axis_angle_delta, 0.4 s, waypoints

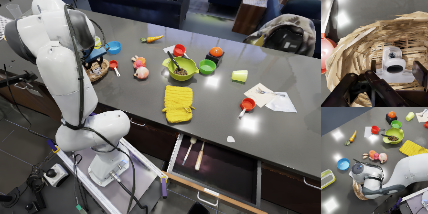R 310 506 50, -1 -1 -100, -99 17 0, 60. Camera -36 -342 796, 43 35 -83, 63 -78 0

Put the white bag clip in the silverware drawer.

position: -0.1 0.3 -2.3; rotation: 0.29 -0.32 -0.90 1.2; gripper: 6.0
